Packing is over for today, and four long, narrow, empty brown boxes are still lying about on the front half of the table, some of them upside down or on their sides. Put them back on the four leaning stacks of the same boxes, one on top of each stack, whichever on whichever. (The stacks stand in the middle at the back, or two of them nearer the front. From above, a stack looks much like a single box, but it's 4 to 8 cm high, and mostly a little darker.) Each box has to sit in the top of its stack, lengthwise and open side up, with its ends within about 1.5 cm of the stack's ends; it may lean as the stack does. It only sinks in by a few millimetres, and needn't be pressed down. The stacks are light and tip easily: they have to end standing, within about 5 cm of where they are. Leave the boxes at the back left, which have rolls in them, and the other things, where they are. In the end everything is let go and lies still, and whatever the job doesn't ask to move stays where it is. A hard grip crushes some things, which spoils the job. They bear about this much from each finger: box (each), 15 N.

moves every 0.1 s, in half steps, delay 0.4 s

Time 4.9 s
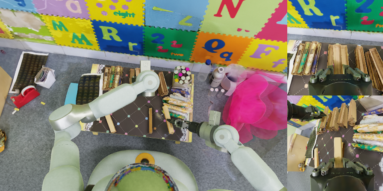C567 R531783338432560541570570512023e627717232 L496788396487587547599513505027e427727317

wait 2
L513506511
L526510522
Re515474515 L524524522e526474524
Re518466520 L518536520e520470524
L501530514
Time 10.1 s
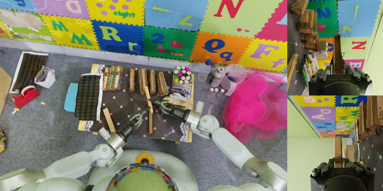C567 R508773361409500541500600502023e615731261 L510774351569502572502400501031e384736258

L500500498500500500494
L500500498500500500494
L500500498500500500495
R502500500500500502514 L500500500500500500495
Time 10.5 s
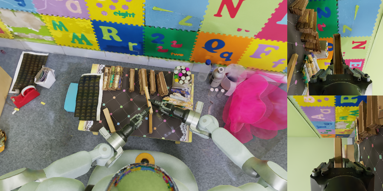C567 R507774360409500541500600502023e615731261 L510774351569502572502400501025e384736258

R502500500500500500513 L500500500500500500507
R523502490500500500510e518476504
R544500478e528464495
R568506498500498478500 L509504513495502512500
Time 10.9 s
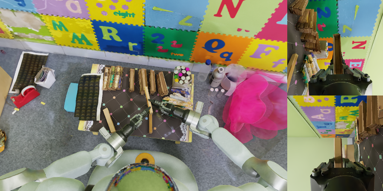C567 R507773361409499541500600502026e616730261 L510774351569502572502400500024e384736258

R580502519500500460500 L521508528492504525500
R588482558505502441500 L540496559490508545500e511498557
R583480577505500427500 L551504572483510558500e532506589
R543466554508498459500 L537476557491506535500
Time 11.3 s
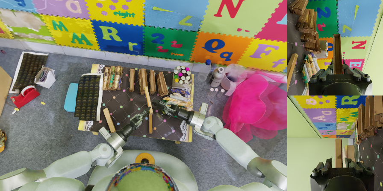C567 R516775359409505541506600501036e621723261 L511777351570507571506400504024e385736261

R541466554506498459500 L542474558492508539500
R564496562502500434500e506454544 L548514566480510562500
R576466589509500427500e498448564 L563486593484514566500
R574470586507498425500 L557494595484512568500e655480660
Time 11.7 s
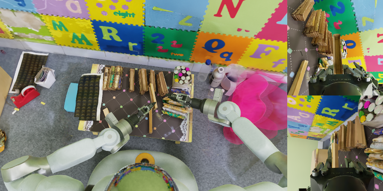C567 R532772371418539543544589503036e628710263 L518777363566535566537408512024e391736275

R559474577506498433500 L546500586485508558500e652470629
R549476570505498445500 L541500573486506547500
R536488547503500462500 L521506554491504535500
R521492530502500478500 L515500537496502520500
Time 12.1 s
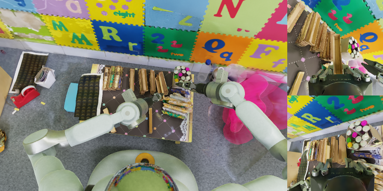C567 R549773385451575544584554503036e627703272 L528783376543574551578441520024e410734300

R509500511501498490500e496474520 L500506518497500510500
R502502504e499482510 L503500508e505484512
Le497488508
L496498504
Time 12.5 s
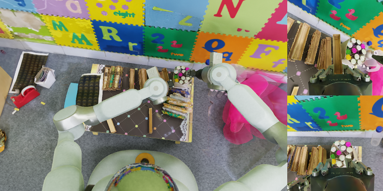C567 R557770395474585546596527503036e623698283 L534784386524587544591464521024e431728317

L498498504
L498498504
hold
hold
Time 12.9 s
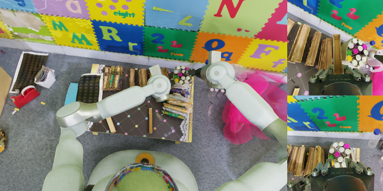C567 R557770396475585546597526504036e623696285 L535784386523587544591465521024e434726319

hold
hold
L489510507
L479520514498500500500
